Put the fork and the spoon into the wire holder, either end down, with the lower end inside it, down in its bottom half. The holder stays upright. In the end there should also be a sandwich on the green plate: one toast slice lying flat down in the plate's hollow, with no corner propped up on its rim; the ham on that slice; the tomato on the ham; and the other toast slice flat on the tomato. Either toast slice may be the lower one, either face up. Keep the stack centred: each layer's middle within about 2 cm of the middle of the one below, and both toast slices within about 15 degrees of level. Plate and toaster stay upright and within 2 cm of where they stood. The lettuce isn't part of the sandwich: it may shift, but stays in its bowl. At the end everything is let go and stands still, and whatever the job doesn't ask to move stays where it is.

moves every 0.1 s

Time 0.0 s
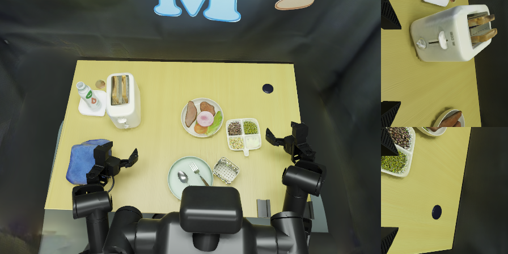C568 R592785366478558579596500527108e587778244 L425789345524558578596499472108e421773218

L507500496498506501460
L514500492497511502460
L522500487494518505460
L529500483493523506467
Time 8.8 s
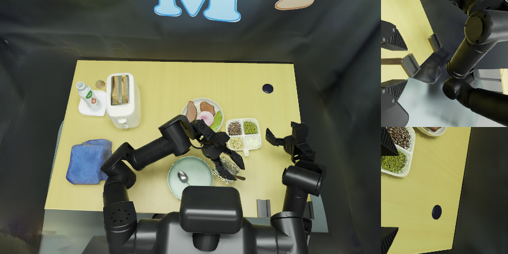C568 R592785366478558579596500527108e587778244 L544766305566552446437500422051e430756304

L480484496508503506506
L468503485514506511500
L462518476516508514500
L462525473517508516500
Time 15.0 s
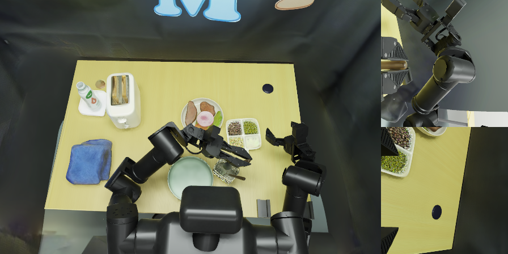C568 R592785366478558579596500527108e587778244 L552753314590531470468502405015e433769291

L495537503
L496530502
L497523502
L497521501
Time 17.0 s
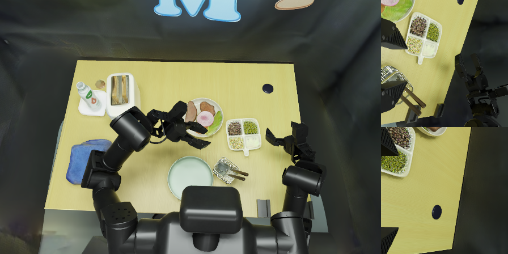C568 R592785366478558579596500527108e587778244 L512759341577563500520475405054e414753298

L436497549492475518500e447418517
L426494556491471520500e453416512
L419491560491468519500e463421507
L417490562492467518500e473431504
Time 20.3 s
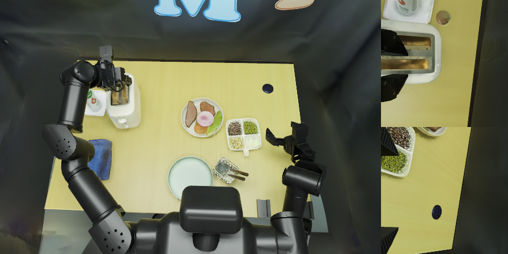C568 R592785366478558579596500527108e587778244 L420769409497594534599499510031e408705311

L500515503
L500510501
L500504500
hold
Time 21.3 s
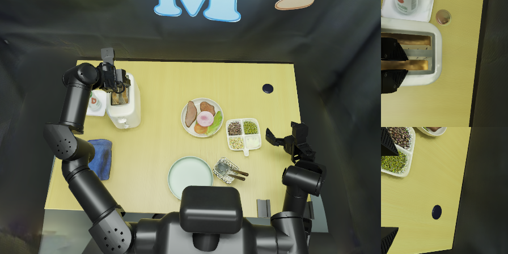C568 R592785366478558579596500527108e587778244 L420772410496594534599500511012e408706311

L500500500500500500495
hold
hold
hold
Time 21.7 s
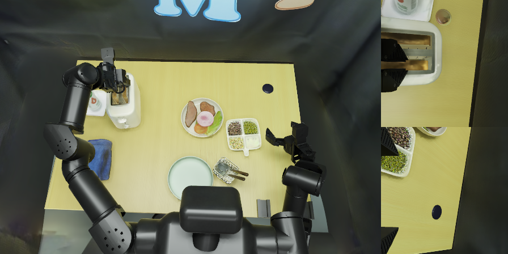C568 R592785366478558579596500527108e587778244 L420772410496594534599500510010e408706311

L500488500
L500475500
L500459502
L500452502
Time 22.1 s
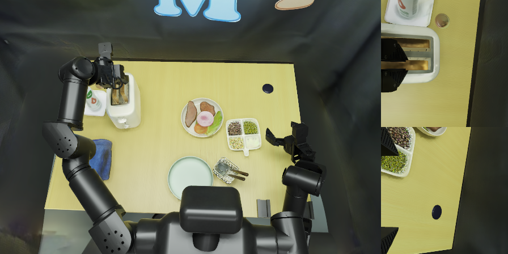C568 R592785366478558579596500527108e587778244 L420761409496594533599500510011e410701312

L502449499502500498500
L504450495502500498500
L514468475506502494500
L525486456511504490500
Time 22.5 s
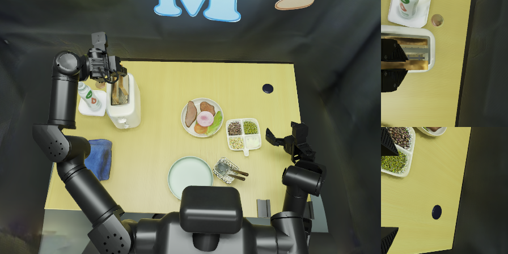C568 R592785366478558579596500527108e587778244 L423745405502592539599494509010e405698306

L527504438512505488500e416539425
L539505428513507487500e429532417
L542507423513508487500e442524413
L542509424513508487500e456515413
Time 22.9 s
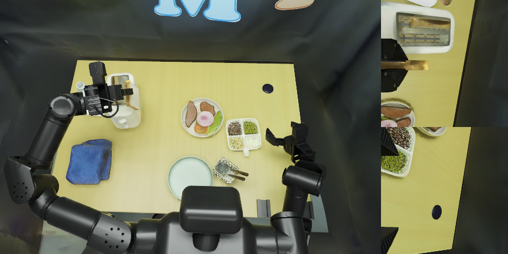C568 R592785366478558579596500527108e587778244 L435746382520582554597476501011e381708279

L539512430511508488500e471505421
L536515437507509490500
L534516444504509489500
L534517447501510489500
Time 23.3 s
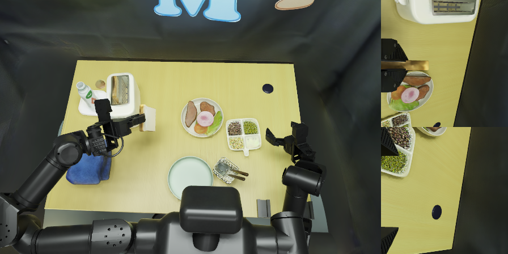C568 R592785366478558579596500527108e587778244 L450751358541571558590460485011e374709252

L535522448497512490500e499490468
L535523451495513490500e500488478
L535526454491514491500
L536528456489516492500
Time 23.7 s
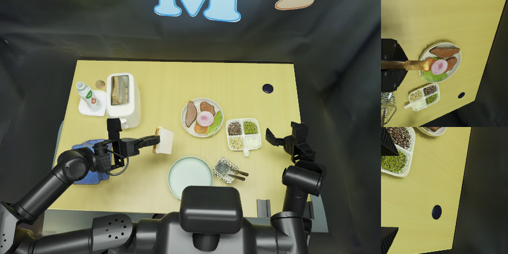C568 R592785366478558579596500527108e587778244 L466761338562567541579445472011e374707246

L538530459487518492500
L538532462485518492500
L538533465485518493500
L539534465485517494500
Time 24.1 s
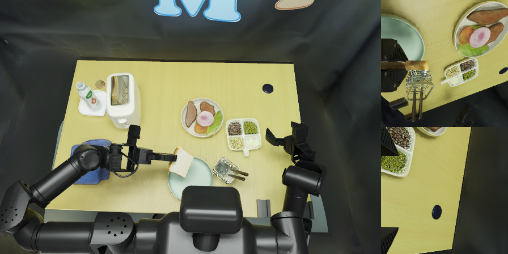C568 R592785366478558579596500527108e587778244 L483773322576564509563430465011e375713260

L536538470487514495500
L533542473490511496500
L522538481494506498500
L514531489
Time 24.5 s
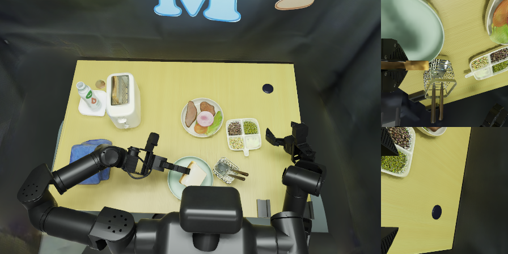C568 R592785366478558579596500527108e587778244 L494789313579561491555424466011e379722273

L506517496
L502505497e500506498
Le500504497
hold
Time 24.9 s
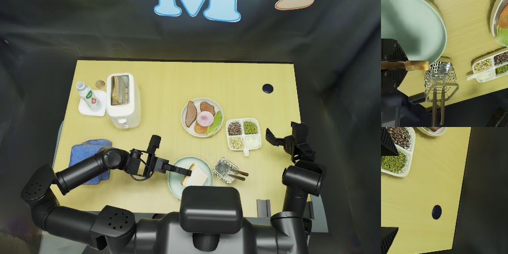C568 R592785366478558579596500527108e587778244 L495791312579560491554423466011e379724273

hold
hold
hold
L499505501
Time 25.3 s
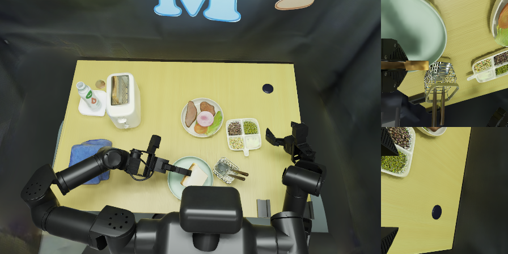C568 R592785366478558579596500527108e587778244 L495792312579561491555423466011e379724273

L498510501
L497512500
L497512500
L498512499
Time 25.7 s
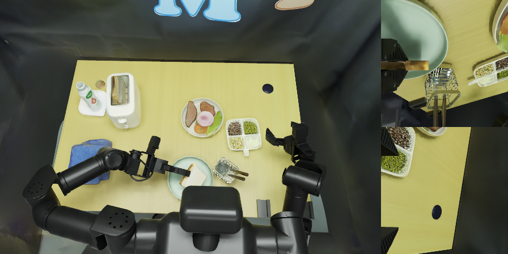C568 R592785366478558579596500527108e587778244 L494796312579561491555424466011e380725273

L498512499
L499508499
L500503500
hold
